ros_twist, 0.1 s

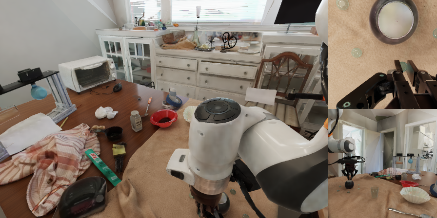R 423 288 52, -1 -3 -100, -79 62 -1, 16. Camera 387 525 529, 45 -72 -52, -86 -52 -3

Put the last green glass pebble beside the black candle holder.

twist: {linear: {x: -0.001, y: 0.001, z: -0.018}, angular: {x: 0.00, y: 0.00, z: 0.00}}
gripper: {position: 0.000}
